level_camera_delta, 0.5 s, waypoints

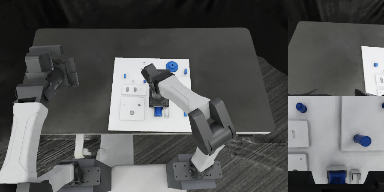R 68 869 311, 4 99 15, 100 -3 -3, 29. L -290 684 364, -4 67 74, 100 -1 6, 73. Camera 909, 0 92 39, 100 -1 0

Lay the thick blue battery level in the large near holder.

R500504503508501503471 L500500500
